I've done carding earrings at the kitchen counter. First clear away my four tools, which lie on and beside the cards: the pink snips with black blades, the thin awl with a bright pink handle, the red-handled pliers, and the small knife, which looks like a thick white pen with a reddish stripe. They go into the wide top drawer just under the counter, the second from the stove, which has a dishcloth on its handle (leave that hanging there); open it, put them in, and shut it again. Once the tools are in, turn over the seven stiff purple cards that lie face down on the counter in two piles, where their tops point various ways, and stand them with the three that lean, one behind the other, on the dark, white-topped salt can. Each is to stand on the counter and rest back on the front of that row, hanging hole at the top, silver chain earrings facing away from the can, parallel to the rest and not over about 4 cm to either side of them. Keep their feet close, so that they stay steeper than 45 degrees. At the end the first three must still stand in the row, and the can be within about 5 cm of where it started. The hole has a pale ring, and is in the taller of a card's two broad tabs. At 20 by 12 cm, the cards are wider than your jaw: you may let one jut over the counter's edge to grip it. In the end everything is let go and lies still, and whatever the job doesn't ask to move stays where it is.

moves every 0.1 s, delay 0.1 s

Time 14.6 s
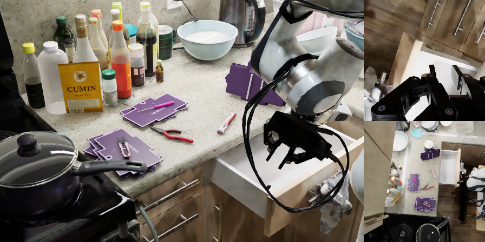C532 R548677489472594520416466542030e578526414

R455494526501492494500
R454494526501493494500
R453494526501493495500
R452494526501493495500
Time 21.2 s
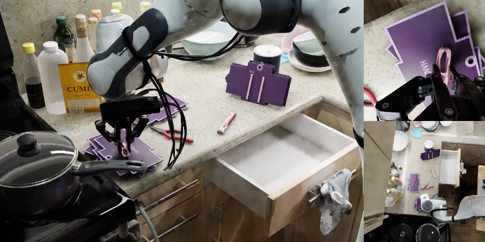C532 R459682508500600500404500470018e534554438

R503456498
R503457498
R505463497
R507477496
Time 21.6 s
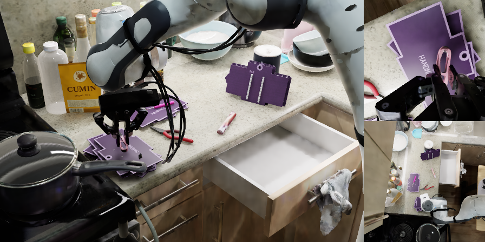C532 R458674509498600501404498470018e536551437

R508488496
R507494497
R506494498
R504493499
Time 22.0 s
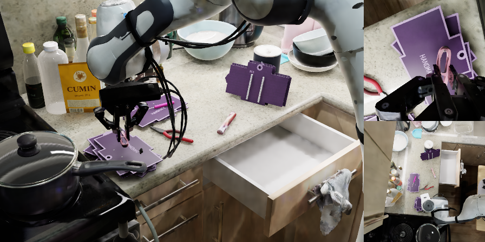C532 R460673508499600500405499470018e537549436

R502493500
R500495500
R499497500
hold
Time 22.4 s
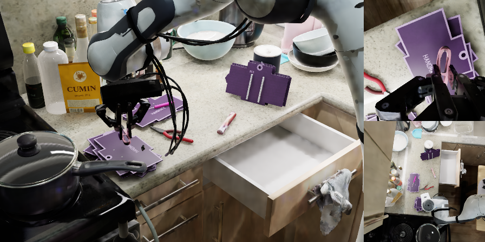C532 R461671508500600500404500470018e538549436

R498501500
R499502500
R499502501
R499502501
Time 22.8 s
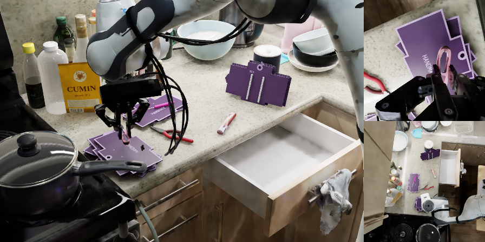C532 R460671507500600500405500470018e538549435

R499502501
R499502501
R499502501
R499502501
R513503506500504500490
R526504512500507500490
R538505516500510501490
R543504517500512501490
R544501516500513503490
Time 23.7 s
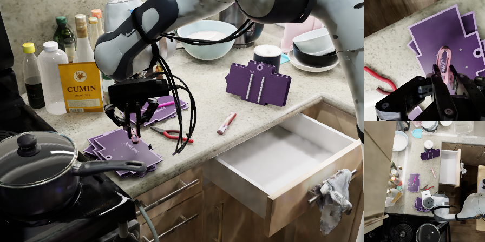C532 R470673512503600500403503476018e539548436

R543499513500513504490
R542498512500513504490
R542498511500513504490
R541498511500514504490
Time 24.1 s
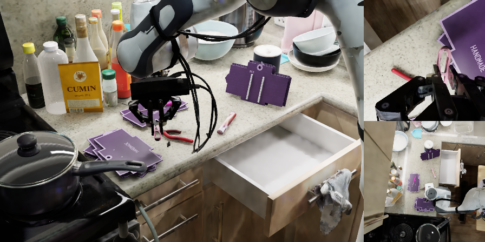C532 R484675518504600500401503488018e543546438

R541498511501514504490
R541499512501514504490
R540499512501513504490
R540499512501513504490
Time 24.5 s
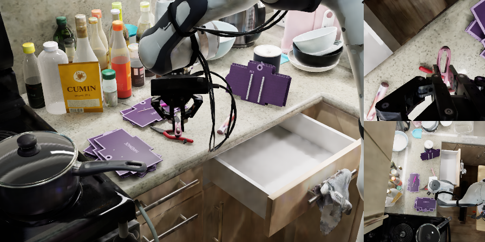C532 R497676523504600500400504500018e547545439

R540499513501513504490
R540499513501514504490
R540499513501514504490
R540499513501514504490
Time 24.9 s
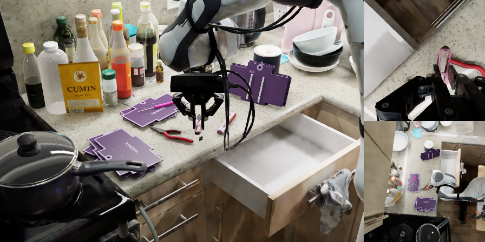C532 R511677528504600499401504512018e550544441

R540498512501513504490
R540498512502513504490
R540498511502513504490
R540498510502513504490
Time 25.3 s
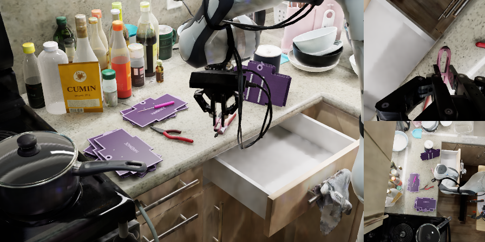C532 R525678533503600499403503523018e553543442

R541498509502513504490
R541497508502513504490
R541497508502513503490
R542496507502513503490
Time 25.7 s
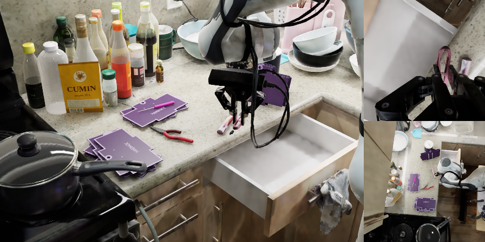C532 R539679536503600498406503535018e557543444

R541496507502513503490
R541497508502514504490
R541497508503514504490
R542497509503513503490
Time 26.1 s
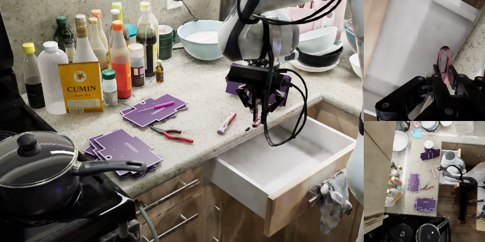C532 R553679539503600498411503546018e560542445

R542498509503513503490
R540499508503513503490
R538501509503513503490
R533504509502513503490
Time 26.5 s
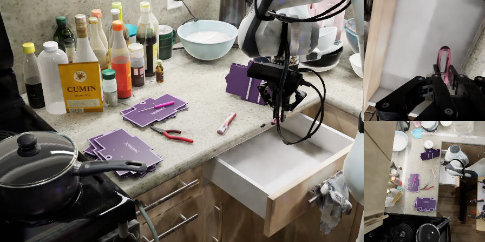C532 R567679541502600498418503557018e564542447

R530508509502513502490
R527516509502513502490
R525522510502513501490
R517533510503513501490
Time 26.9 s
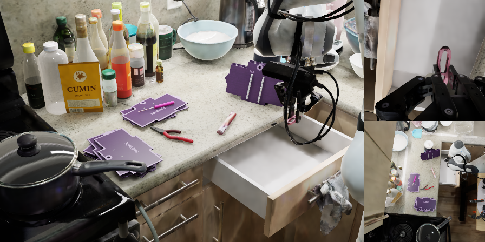C532 R576681541501600498425502566018e566544450

R510540510503513501490e500522525
R501547510503513501490
R495551510502513501490
R494550511502510501490
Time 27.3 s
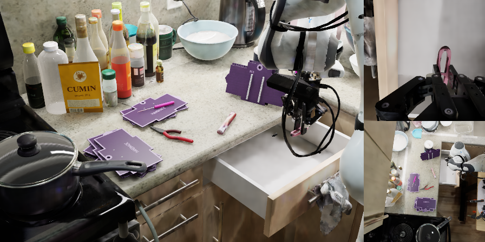C532 R579693540501600498432502574018e565549455

R495548512503507501490
R497545512503505501490
R498540512503504502490
R499533512503503502490
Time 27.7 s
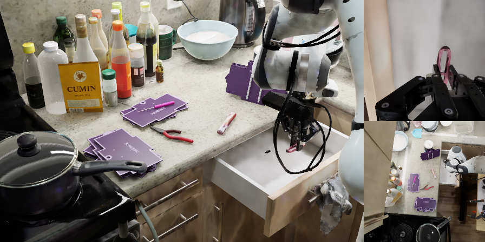C532 R578706540502600498436503577018e563557461

R498527512503502502490
R498522512503501502490
R497518511503501503490
R497516511503501503490
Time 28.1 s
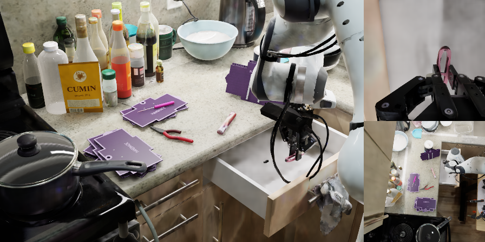C532 R578713541503600498437503577018e563562465

R498514510503501503490
R498513510503500503490
R498512509503500502490
R498513509503500502490
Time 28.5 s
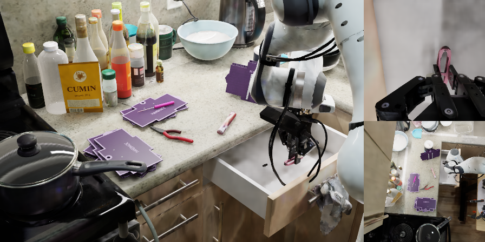C532 R578716541502600498437503578018e563564467

R498511509502500502490
R497508508502500503490
R498506509503500503490
R497504508503500503490
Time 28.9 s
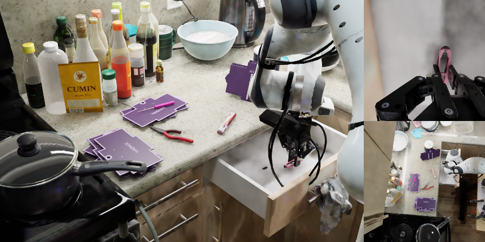C532 R578718541503600498437503578018e563565468

R498503508503500503490
R498503508502500503490
R499503506
R500502504
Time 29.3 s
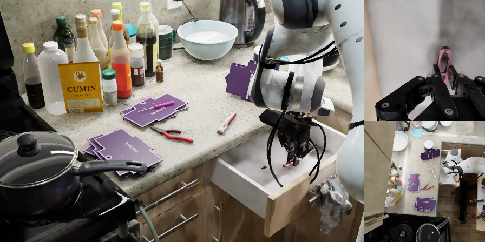C532 R578718543501600499437501578018e563566468

R499502502
R499501501
hold
hold
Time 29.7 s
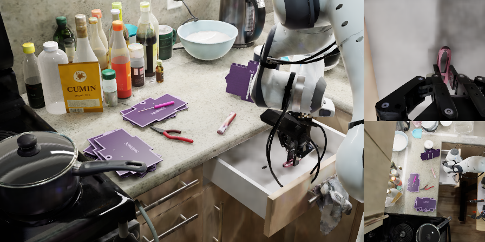C532 R578719543500600500437500578018e564566469

hold
hold
hold
R500499499500500499516
R500498499500500499516
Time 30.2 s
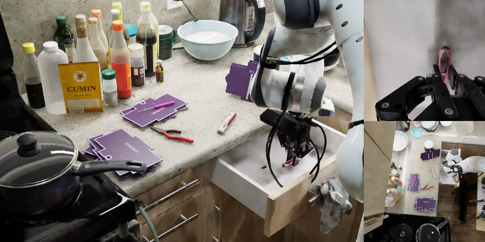C532 R578719543500600500437500578018e564566469

R500498499500500499516
R500498499500500499507
R501475499
R501451499
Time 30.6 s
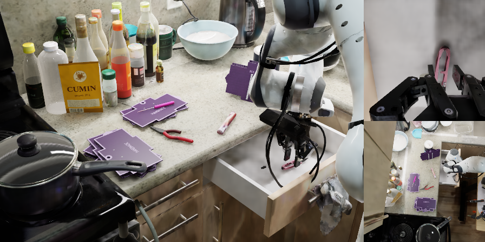C532 R578718544500600500437500577034e564565468

R501430498500501500500
R499416491499503501500
R498413486498504502500
R497414481497504502500
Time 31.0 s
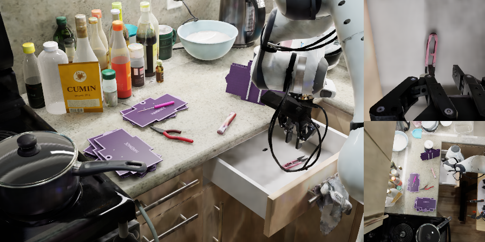C532 R578699549500600504437497578034e563556461

R490427482497504502500
R484439484497504501500
R477458487498504501500
R473472491498504500500
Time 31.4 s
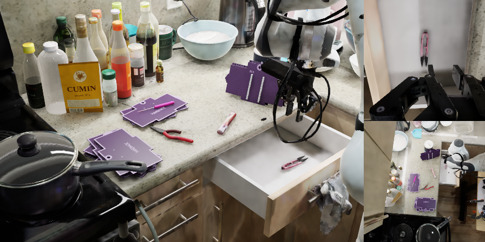C532 R573679549498600504439495579034e565546452

R469485494498504500500
R467491497497505499500
R464494502497505499500
R462495507498504499500
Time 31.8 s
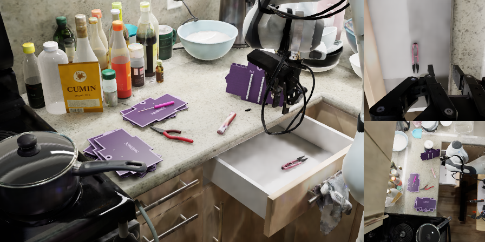C532 R562676549496600505442494581034e563544448

R461497511498504499500
R460500512498504499500
R460502513498504499500
R460502514498505499500
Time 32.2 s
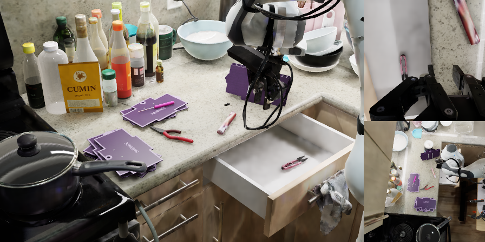C532 R549674552495600506443492582034e559545449

R459502514498505499500
R459502515498505499500
R458502515498504499500
R458502515498504499500
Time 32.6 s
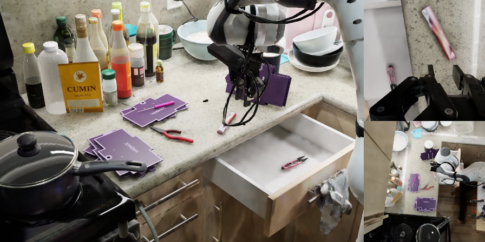C532 R536674556495600507446491584034e554549450

R458502515498505499500
R458503516498505499500
R458503516498505499500
R458503516498505500500
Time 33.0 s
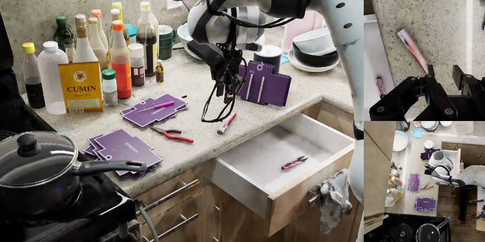C532 R523673561494600508448490585034e549554452

R458503516498505500500
R458503516498505500500
R457503516498505500500
R456503516498505499500
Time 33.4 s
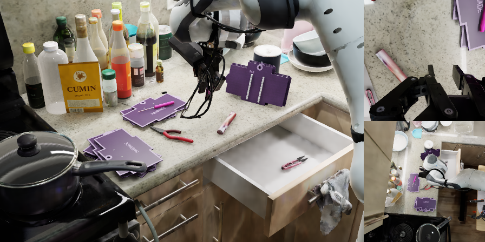C532 R510673565494599509451489586034e545559454

R469503512498504499500
R472503512498504499500
R475503511498504499500
R476503510498504499500
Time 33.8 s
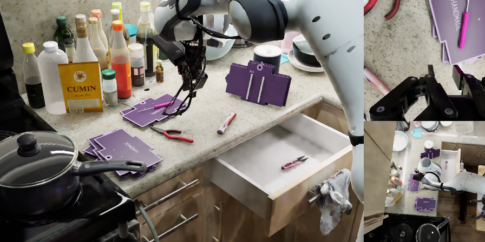C532 R500673568493599509452489587034e541565457

R482503507498503499500
R485503506498503499500
R487503505498503499500
R488502504498503499500
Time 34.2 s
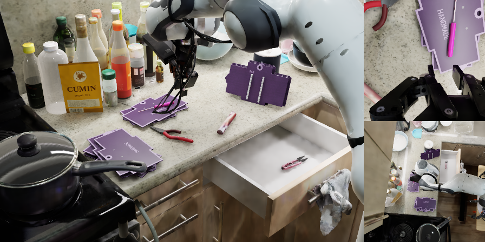C532 R494674571493599510453488588034e540569458

R489502503498503499500
R490502502498503499500
R490502502498503499500
R491502502497503499500
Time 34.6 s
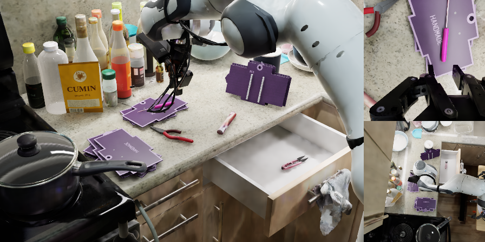C532 R491673572493599510454488588034e539572459

R492502501497503499500
R495502501498503499500
R498502500498503499500
R500502499498503499500
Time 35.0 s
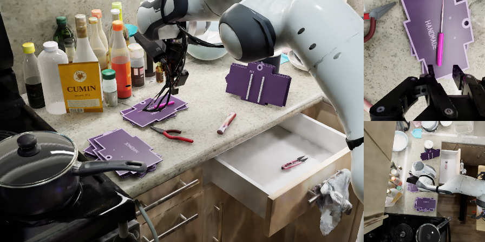C532 R489673573493599510454488588034e538574460

R501502499497503499500
R501502498497502499500
R502502498497502499500
R502501499
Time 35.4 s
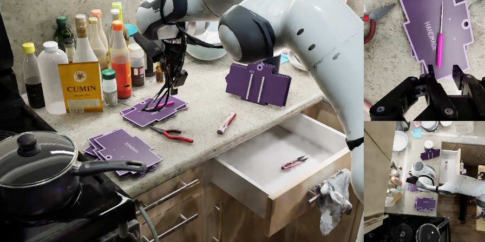C532 R488674572493599509455489589034e538575460

R502501500
hold
hold
hold
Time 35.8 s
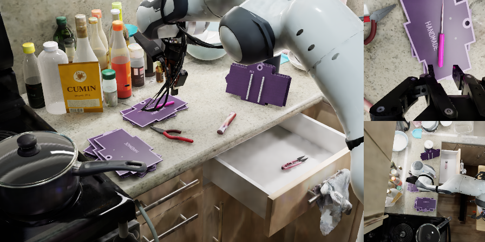C532 R489674572494599508456490589034e538575461

hold
hold
hold
hold
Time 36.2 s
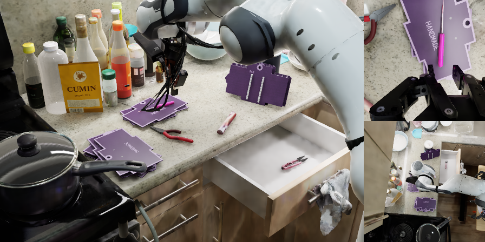C532 R489674572494600508456490589034e538576461

hold
R495509499
R490518498501500501500
R485526498
R482531500
R485528503503500501500
R489524506504500501500
